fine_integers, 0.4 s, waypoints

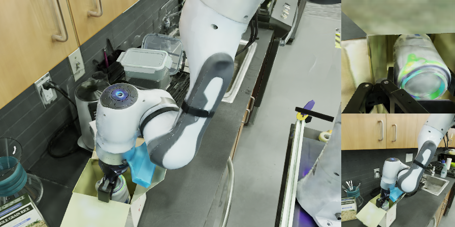R 538 195 124, 18 3 -98, -13 99 0, 72. Camera 241 528 801, 26 -67 -69, -93 -36 0
53762,19472,12426,-1969,29566,241,7209

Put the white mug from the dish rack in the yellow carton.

53511,19430,12435,-1979,29593,205,8709
